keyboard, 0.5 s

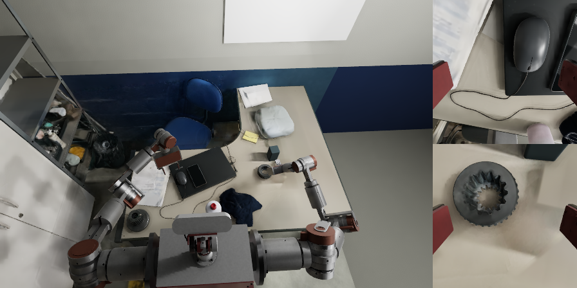R 371 1317 727, -13 89 44, 96 1 28, 84. L -263 1286 705, 7 99 -15, 91 0 42, 84. Camera 1428, 1 82 57, 100 -1 0

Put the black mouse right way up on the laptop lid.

esc
